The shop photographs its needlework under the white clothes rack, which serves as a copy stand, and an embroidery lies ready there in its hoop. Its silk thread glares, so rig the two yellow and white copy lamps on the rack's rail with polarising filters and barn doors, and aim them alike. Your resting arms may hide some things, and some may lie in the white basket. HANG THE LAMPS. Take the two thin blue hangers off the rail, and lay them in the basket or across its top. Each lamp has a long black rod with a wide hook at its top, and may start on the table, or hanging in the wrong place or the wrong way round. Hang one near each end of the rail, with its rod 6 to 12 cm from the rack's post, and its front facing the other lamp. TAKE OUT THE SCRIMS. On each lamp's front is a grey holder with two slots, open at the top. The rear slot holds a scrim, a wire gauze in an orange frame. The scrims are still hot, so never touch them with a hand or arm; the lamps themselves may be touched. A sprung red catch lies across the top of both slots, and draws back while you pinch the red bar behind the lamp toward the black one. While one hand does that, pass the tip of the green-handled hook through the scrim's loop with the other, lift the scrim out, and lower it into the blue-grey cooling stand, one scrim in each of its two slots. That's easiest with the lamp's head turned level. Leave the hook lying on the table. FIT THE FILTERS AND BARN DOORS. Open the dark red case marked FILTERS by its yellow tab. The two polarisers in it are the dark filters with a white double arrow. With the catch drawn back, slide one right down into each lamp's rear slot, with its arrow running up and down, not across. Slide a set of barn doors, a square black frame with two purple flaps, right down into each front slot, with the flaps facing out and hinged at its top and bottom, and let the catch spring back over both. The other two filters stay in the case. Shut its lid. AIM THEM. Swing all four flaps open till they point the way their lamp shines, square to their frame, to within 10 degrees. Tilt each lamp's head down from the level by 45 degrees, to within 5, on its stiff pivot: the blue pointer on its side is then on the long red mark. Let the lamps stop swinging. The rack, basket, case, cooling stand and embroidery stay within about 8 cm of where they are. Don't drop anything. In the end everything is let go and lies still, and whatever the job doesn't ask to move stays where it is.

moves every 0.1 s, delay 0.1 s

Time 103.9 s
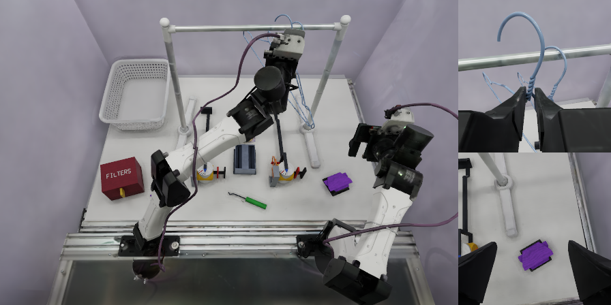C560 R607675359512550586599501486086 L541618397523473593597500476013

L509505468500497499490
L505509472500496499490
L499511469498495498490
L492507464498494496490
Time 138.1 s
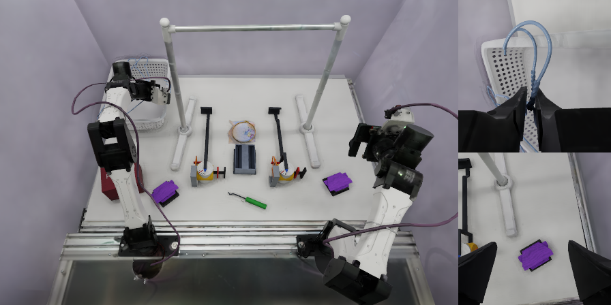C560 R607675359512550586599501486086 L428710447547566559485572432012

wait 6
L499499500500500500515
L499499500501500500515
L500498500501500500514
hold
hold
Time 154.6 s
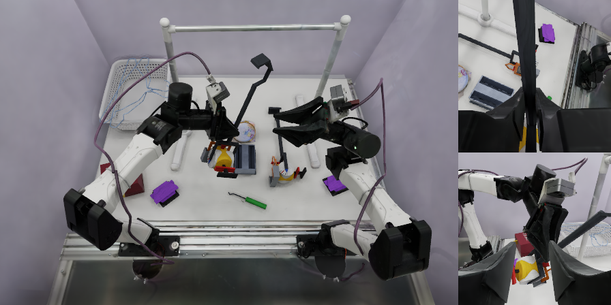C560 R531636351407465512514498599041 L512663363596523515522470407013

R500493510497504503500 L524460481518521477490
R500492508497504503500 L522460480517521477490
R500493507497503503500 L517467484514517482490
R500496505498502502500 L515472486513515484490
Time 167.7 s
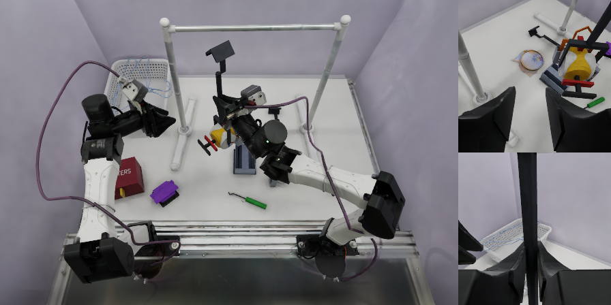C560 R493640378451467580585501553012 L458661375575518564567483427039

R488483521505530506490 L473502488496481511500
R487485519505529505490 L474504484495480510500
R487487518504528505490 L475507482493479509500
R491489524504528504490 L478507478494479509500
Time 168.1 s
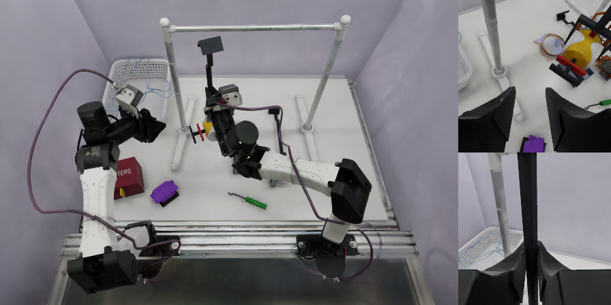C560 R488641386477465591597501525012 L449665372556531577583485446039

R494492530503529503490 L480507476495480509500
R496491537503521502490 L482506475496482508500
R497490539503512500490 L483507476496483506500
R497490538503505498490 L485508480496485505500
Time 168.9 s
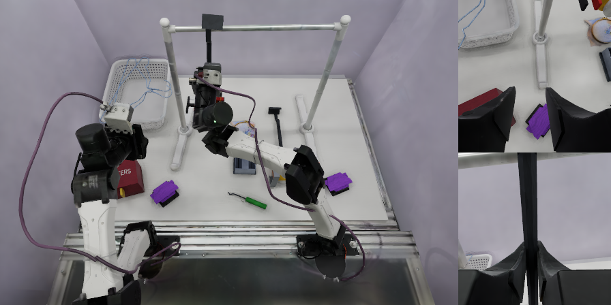C560 R489638405508464593600506494012 L436669360517542589599496483039

R479500506502494495490 L494501488500493502500
R482498504502494496490 L496500492500494501500
R484496502503494497490 L497499494500496501500
R485495502504494497490 L497499495501496500500
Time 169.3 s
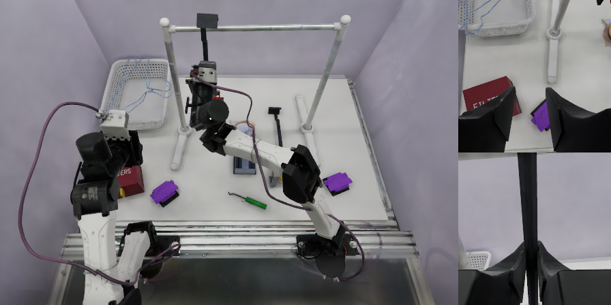C560 R487640406507465593600503494012 L433670356507543590600499493039

R486496502504494497490 L497499495501496500500
R486496502504494498490 L498498496501497500500
R486496501504494497490 L501496498
R488496500503494498490 L503495500
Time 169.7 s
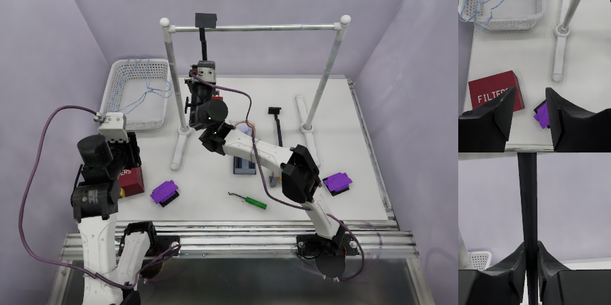C560 R485640406506464593600503495012 L430671354500544590600500500039

R492495500503495498490 L506495501502503499500
R496496499502497499490 L507494501503504499500
R499496499 L508494502503504499500
R501497499 L508494502503505499500
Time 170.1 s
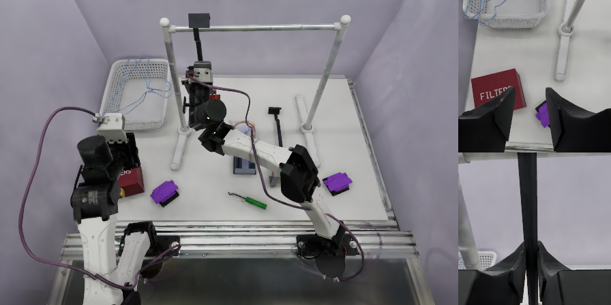C560 R483639407500462593600500500012 L429671354499544590600500501039

R502498500 L507494502503504499500
R503499500 L506495502502503499500
R503498500 L505495502502503500500
R502499499 L504495502502502500500
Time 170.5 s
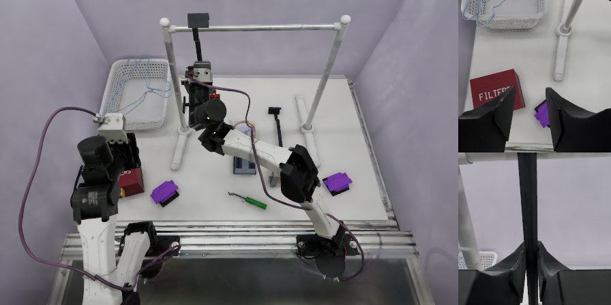C560 R483639407500462593600500500012 L430671354501544590600500499039

R502499499 L502495502
R502499499 L501495502
R503499500 L500495501
R503499500 L500496501
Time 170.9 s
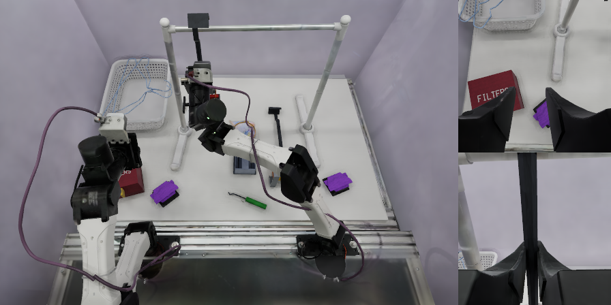C560 R483639407500462593600500500012 L431671354502543590600500498039

R502499500 L500497501
R502499500 L500497500
R502499499 L499498500
R502499500 L499498500
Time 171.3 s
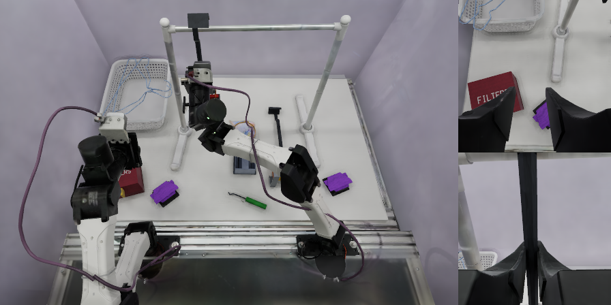C560 R483639407500462593600500500012 L431670354502543590600500498039

R502499500 L499498500
R502499500
R502499499
hold
R501498500
R501498500
R501498500
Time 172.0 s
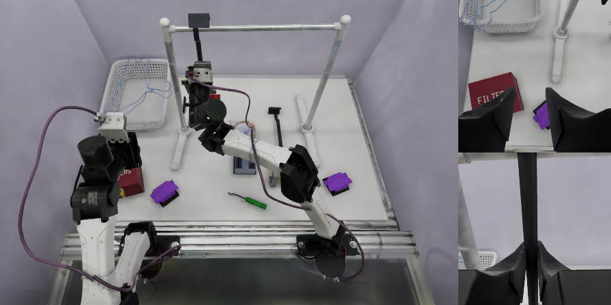C560 R483639407501462593600501499012 L431670354502542591600500498039

hold
R499500506
R498501512500501500490
R496505518
R492515524498501497490
R488526522496500494490
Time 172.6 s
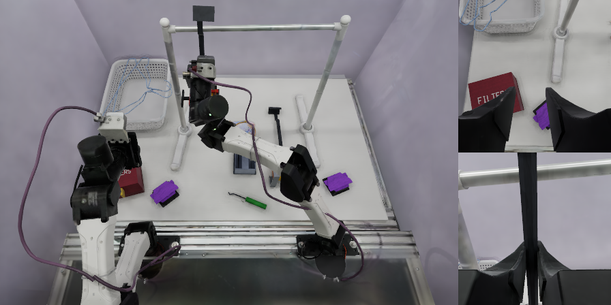C560 R485633409505459591600507498012 L431670354502542591600500498039

R485532521495499493490
R485531517496498494490
R486525515498498495490
R487521512498497496490
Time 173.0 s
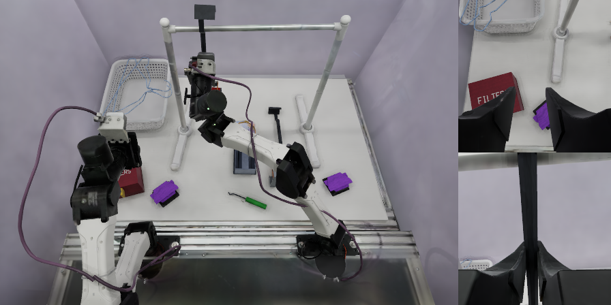C560 R485638414506462592600504495012 L431670354502542591600500498039

R488519511499497496490
R487521511498497495490
R486523513498497495490
R487525515498497495490
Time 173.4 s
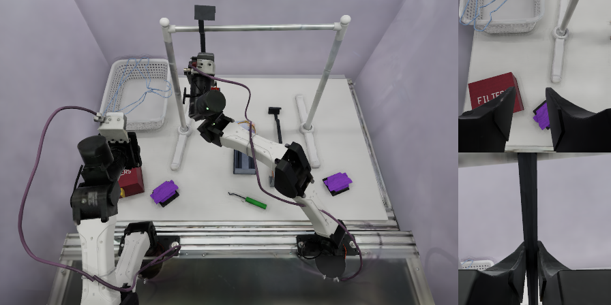C560 R485638414506461592600506496013 L431670354502542591600500498039

R487525515498497494490
R488525514498497493490
R489525514498498493490
R489525513497498493490
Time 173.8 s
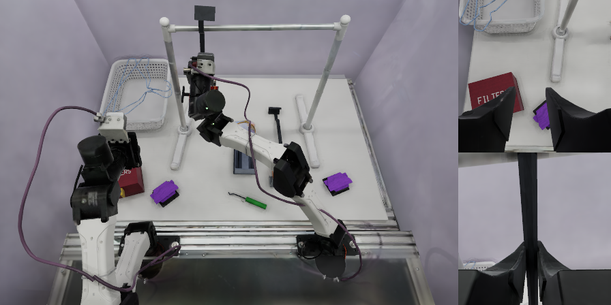C560 R484639415505460592600507497012 L431670354502542591600500498039

R489525512497498493490
R490525512497498493490
R490525512497498493490
R490524511497499493490
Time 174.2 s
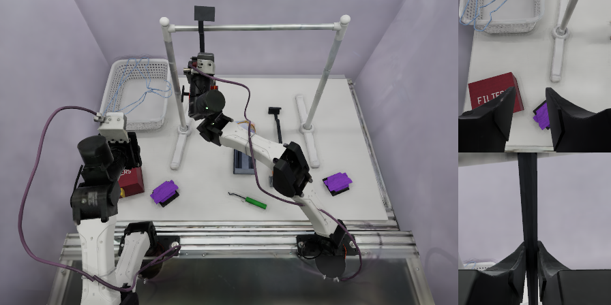C560 R484640416504460592600506498012 L431670354502542591600500498039

R492521508497499494490
R493509501498499497490
R496494494
R498489491502498502490
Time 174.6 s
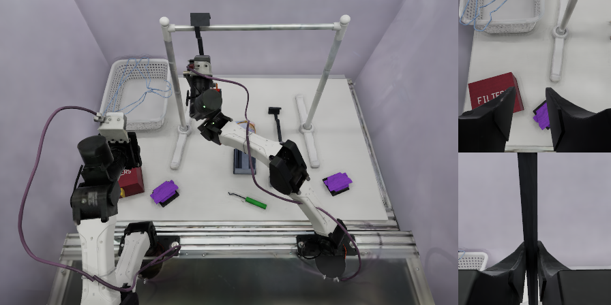C560 R483648421503464593600499496012 L431670354502542591600500498039

R499489492
R499489492502499502490
R501489493
R503489495
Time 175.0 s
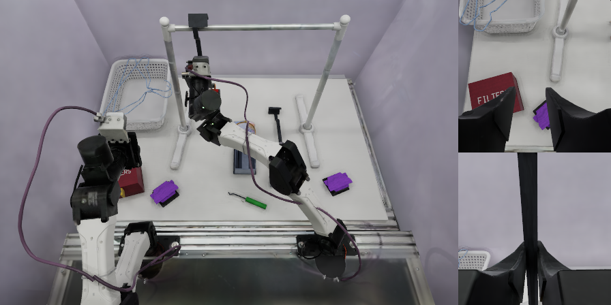C560 R481648420501464593600498498012 L431670354502542591600500498039

R505490497
R506490498
R507490498
R506491499
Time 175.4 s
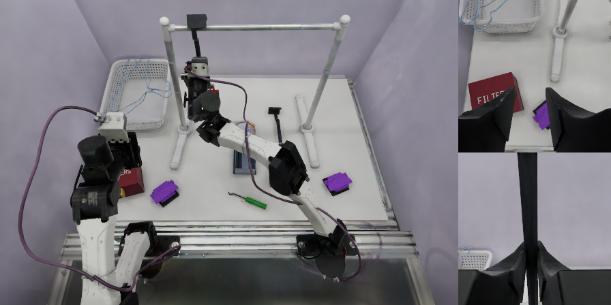C560 R481648420501464593600499498012 L431670354502542591600500498039

R506492499
R504494500
R503498501
R501502502
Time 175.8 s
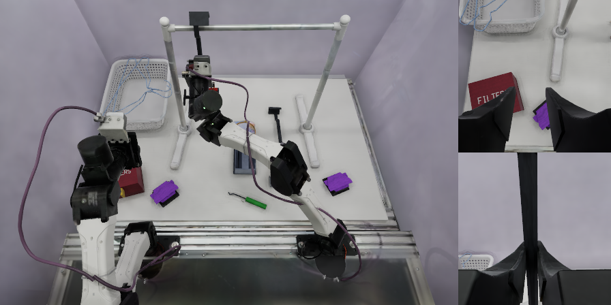C560 R482645419502462593600501498012 L431670354502542591600500498039

R501503502
R501503502
R499508496498500500490
R497512490496500501490
R497512489496500501490
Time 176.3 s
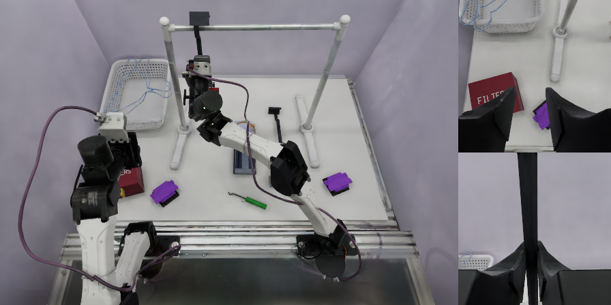C560 R482646419501463593600500498012 L431670354502542591600500498039

R497511491497500502490
R497509494
R499509498
R500510500
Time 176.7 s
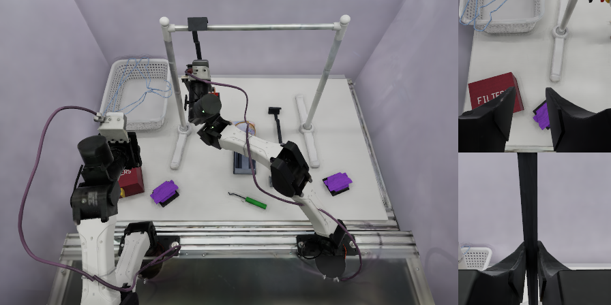C560 R481649417501465594600498498012 L431670354502542591600500498039

R500511501499500502490
R501512502
R501513504
R501511503
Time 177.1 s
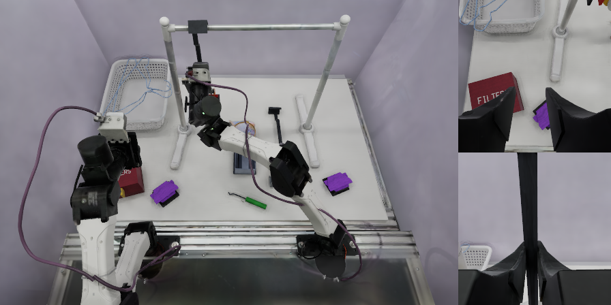C560 R481652417501466594600498498012 L431670354502542591600500498039

R501507502
R500507502
R500506502
R500506502
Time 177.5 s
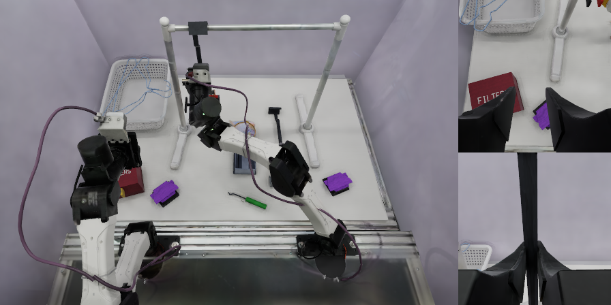C560 R481652417501465594600499499012 L431670354502542591600500498039

R499507501
R499506501
R499506501
R499506502
R500505501
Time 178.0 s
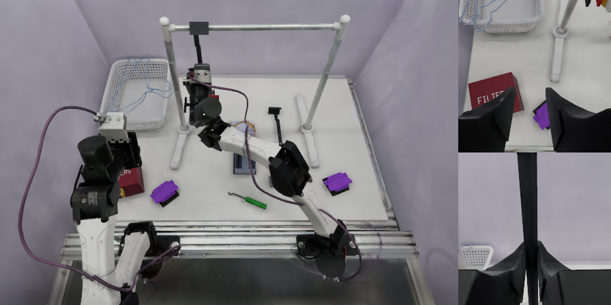C560 R481652417501465594600501499012 L431670354502542591600500498039

R499505501
R500505501
R500505501
R500505501
R499505501
R499504501
R499503501
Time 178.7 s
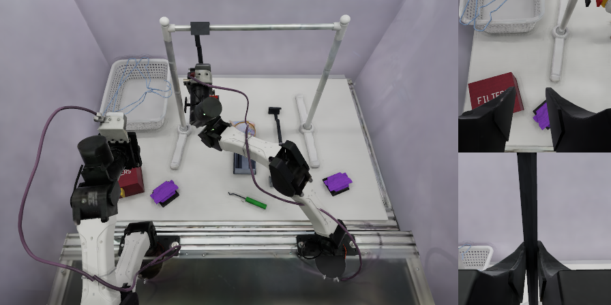C560 R482653418502466594600501498012 L431670354502542591600500498039

R499502501
R499502501
R499502501
R499502501
R498502501
R499502501
R499502501
R499502501
R498502500
R498502500
hold
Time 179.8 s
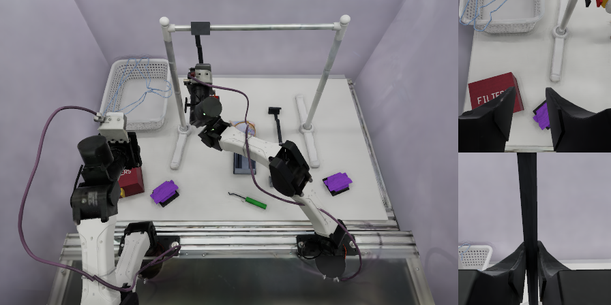C560 R482653418502466594600501498012 L431670354502542591600500498039

R499501500500500499531
R499501500500500499531
R499501500500500499528
hold
hold
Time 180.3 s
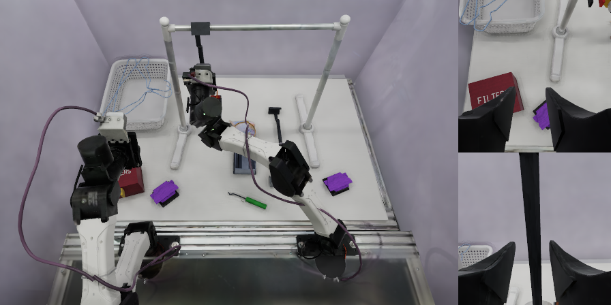C560 R482653418502466594600501498042 L431670354502542591600500498039

hold
hold
R499505491500501498500
R499509481
